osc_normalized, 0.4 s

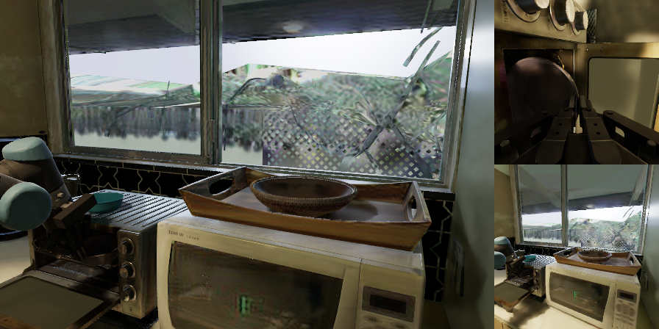R 481 128 198, 37 5 -93, -92 -11 -37, 4. Camera 25 -595 546, 86 48 -16, 49 -87 1

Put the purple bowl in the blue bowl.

[-0.008, 0.000, 0.004, 0.000, 0.000, 0.000, 0.99]
